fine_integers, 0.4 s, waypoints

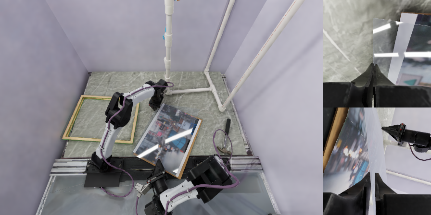R 4 5 77, 87 39 -30, 24 18 95, 5. L 371 25 19, 19 -7 -98, -41 -91 -1, 0. Camera -123 6 855, 52 -3 -86, -2 -100 2
420,547,7721,10803,18001,12639,545,37072,2538,1919,30252,-6516,3081,0

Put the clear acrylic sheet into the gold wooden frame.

839,717,8821,10523,17480,13142,0,35660,3179,-661,30563,-6624,2106,0
